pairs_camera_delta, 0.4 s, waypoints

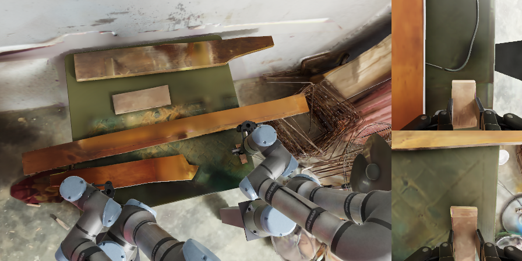R 210 100 1252, -10 28 96, 97 -17 15, 32. L -401 301 1127, -8 41 91, 22 90 -38, 33. Camera 1239, 10 -27 -96

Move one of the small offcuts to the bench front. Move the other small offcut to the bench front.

R: position x=-1 y=+4 z=+13 rotation rx=+0.0 ry=+0.0 rz=+0.1 grip=+16 | L: position x=-1 y=+4 z=+13 grip=+15
